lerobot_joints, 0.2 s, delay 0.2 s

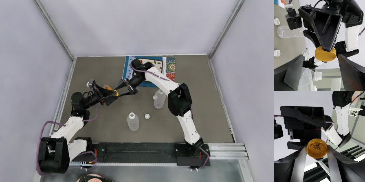R joints 38 129 118 -64 -66 98, 271 115 234, -48 79 -39, -82 -56 -13, 39. L joints -3 63 21 42 54 -84, 261 136 229, 55 -83 0, -9 -6 99, 71. Camera -141 -25 964, 50 4 -87, 1 -100 -4
{"right_j1.pos": 37.9, "right_j2.pos": 128.7, "right_j3.pos": 117.7, "right_j4.pos": -64.0, "right_j5.pos": -65.8, "right_j6.pos": 97.6, "right_grip.pos": 45, "left_j1.pos": -2.5, "left_j2.pos": 62.8, "left_j3.pos": 20.5, "left_j4.pos": 42.1, "left_j5.pos": 53.9, "left_j6.pos": -83.6, "left_grip.pos": 81}

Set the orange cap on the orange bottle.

{"right_j1.pos": 37.9, "right_j2.pos": 129.1, "right_j3.pos": 117.7, "right_j4.pos": -64.0, "right_j5.pos": -65.8, "right_j6.pos": 97.6, "right_grip.pos": 38, "left_j1.pos": -3.0, "left_j2.pos": 63.2, "left_j3.pos": 22.2, "left_j4.pos": 42.6, "left_j5.pos": 53.0, "left_j6.pos": -83.4, "left_grip.pos": 81}
